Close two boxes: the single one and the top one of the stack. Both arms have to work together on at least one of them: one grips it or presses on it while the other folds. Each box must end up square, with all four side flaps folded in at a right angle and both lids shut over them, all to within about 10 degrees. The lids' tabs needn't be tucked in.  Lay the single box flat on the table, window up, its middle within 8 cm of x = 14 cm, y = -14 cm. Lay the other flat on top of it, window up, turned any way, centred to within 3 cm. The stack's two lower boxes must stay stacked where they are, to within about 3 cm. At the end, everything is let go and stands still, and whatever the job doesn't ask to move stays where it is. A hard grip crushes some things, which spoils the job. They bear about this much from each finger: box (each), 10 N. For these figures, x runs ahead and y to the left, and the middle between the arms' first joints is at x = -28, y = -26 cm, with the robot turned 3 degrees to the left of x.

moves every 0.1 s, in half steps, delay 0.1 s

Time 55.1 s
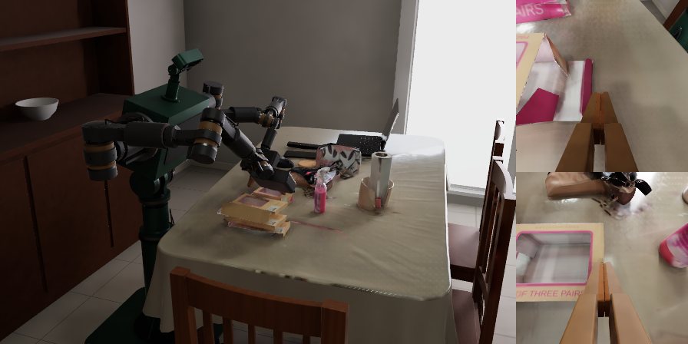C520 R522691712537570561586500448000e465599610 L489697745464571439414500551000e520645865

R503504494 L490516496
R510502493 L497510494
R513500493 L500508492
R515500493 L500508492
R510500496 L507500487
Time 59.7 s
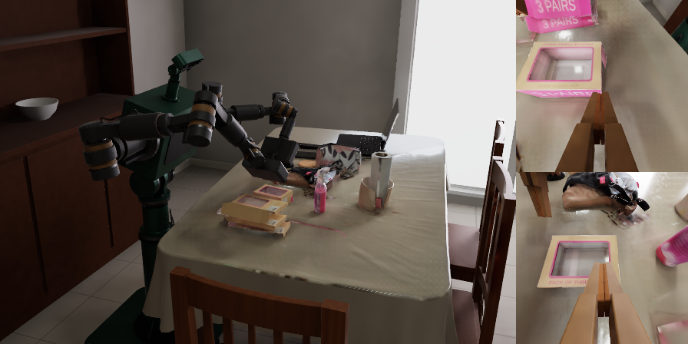C520 R515682714537570561585500448000e460588611 L508687746464571439414500552000e522640865

R496514507 L504506498
R496518504 L503510497
R494518506 L503512497
R494516506 L503510497
R497514506 L501508499
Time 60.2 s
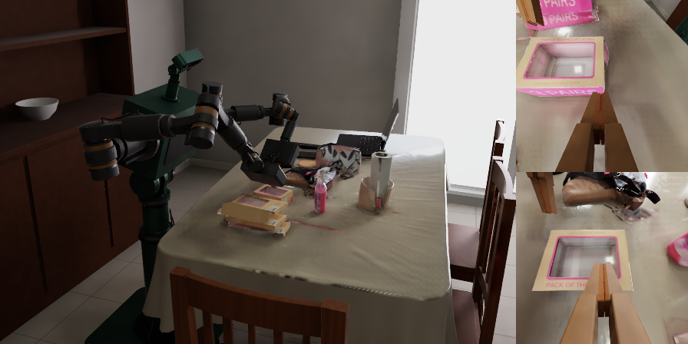C520 R513686716537570561585500448000e462590613 L508689745463571440415500552000e522641864

R497514506 L501508499
R497512503 L501508499
R497510503 L501506499
R497510503 L501506499
R497506503 L501504499
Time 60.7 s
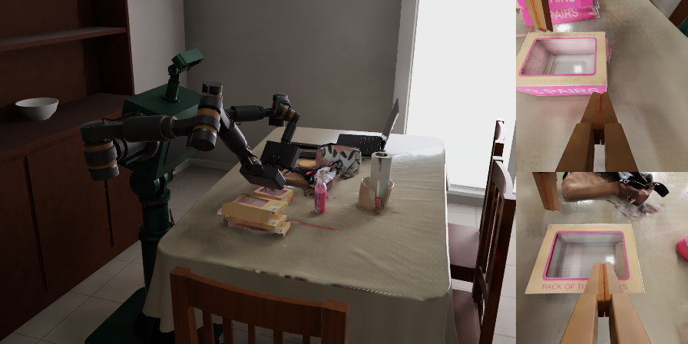C520 R512689717537570561585500448000e463592615 L509691745463571440415500552000e522641864

R497504500 L500504497
R499506499 L501506499
R498506496 L501508499
R498504496 L501506499
L499504499
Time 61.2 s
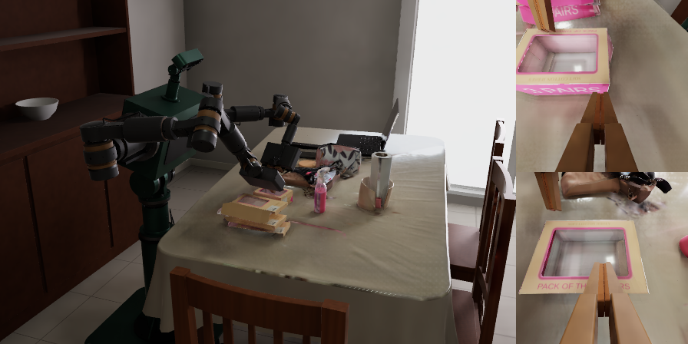C520 R512691716537570561585500448000e463593615 L509693744463571440415500552000e522642863

R499504499
R499504499
R499504499
R500504497
R500504497
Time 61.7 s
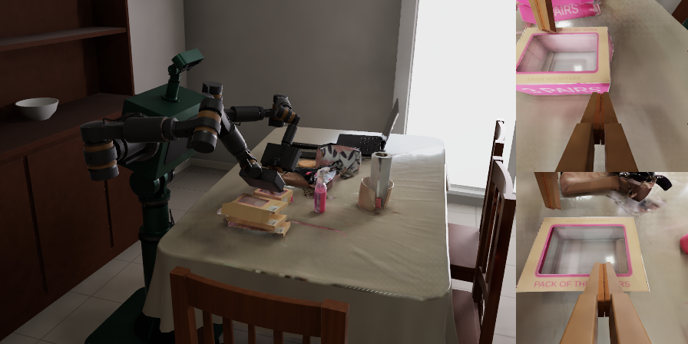C520 R512692716537570561585500448000e464593615 L509693744463571440415500552000e522642863

R497502497
R496500496
R497500494
hold
R500500497
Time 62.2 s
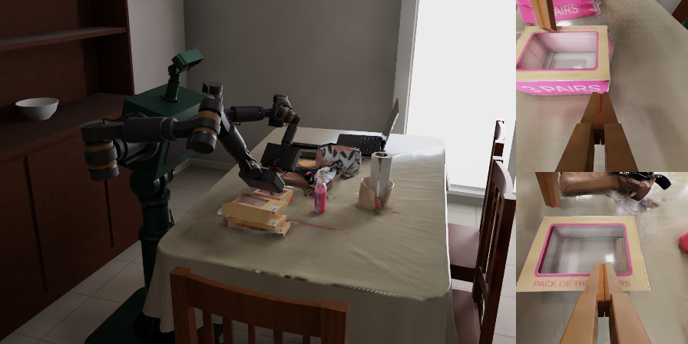C520 R512692715538570561585500447000e463593614 L509693744463571440415500552000e522642863

R498500496
R498500496
R500500497
hold
hold
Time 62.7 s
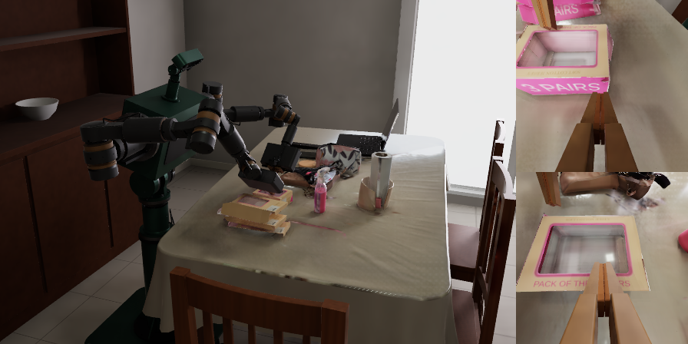C520 R511692714538570561585500447000e463593613 L509693744463571440415500552000e523642863

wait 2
L501508490
L501514482
L498514482
L494508489
L490504493
L482502502
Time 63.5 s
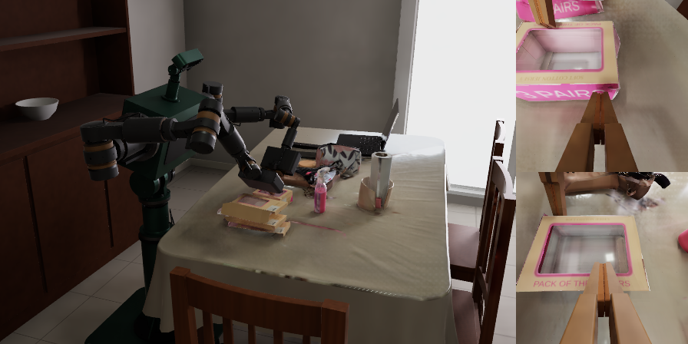C520 R511692714538570561585500448000e463593613 L509696740463571440414500552000e524643860

L478502512
L482502510
L486506509
L485508510
L487506507
